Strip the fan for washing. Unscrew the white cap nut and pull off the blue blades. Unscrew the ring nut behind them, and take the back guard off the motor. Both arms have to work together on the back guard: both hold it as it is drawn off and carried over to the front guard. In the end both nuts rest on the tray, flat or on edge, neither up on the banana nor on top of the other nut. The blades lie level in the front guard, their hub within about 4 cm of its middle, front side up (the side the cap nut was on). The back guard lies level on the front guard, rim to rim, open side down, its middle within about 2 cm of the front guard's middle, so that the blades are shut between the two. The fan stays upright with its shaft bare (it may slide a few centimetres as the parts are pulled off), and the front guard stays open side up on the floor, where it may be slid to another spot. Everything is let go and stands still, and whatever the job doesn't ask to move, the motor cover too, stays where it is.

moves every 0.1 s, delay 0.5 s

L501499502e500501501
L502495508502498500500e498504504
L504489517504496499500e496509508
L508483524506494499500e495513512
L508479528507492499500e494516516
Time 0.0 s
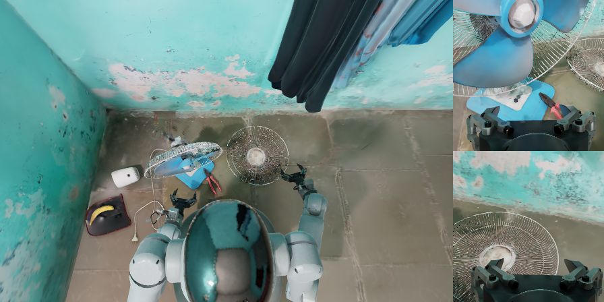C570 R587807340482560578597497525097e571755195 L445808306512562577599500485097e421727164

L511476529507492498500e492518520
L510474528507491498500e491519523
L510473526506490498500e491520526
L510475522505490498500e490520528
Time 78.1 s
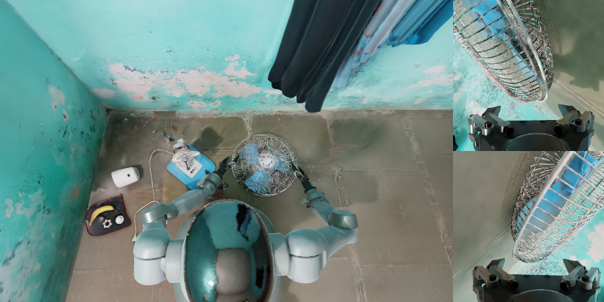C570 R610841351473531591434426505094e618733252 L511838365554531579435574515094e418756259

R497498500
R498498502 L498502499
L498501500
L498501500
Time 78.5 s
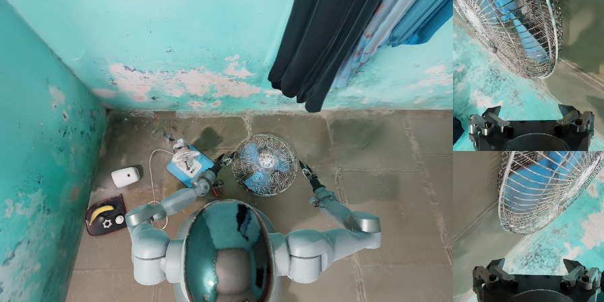C570 R616826351473531591433426506094e628720249 L505823366553531579434574515094e406751257

hold
hold
hold
hold
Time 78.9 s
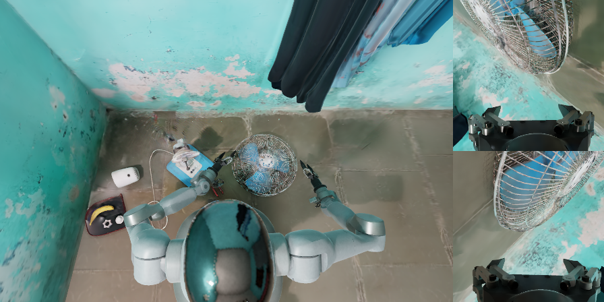C570 R616824350473531591433426505094e630718247 L506820366554530579435574516094e405750258

hold
hold
hold
hold
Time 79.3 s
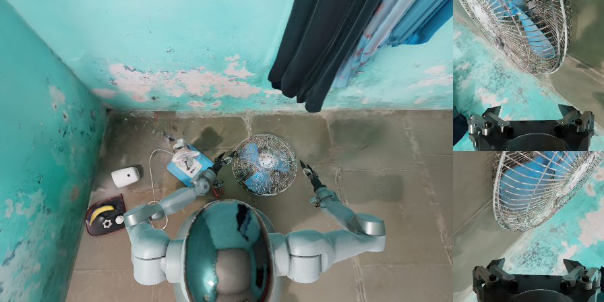C570 R615824350473531591434425505094e630718247 L506821366554530579435574516094e405750258

hold
hold
hold
hold
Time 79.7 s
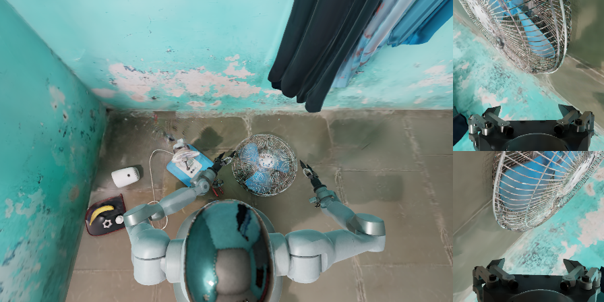C570 R615824350473531591434425505094e630718247 L506821366554531579435574515094e405750258

hold
hold
hold
hold
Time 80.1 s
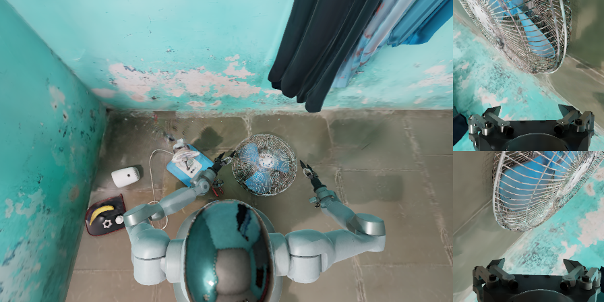C570 R615824351473531591434425505094e630718247 L506821366554531579435574515094e405750258

done
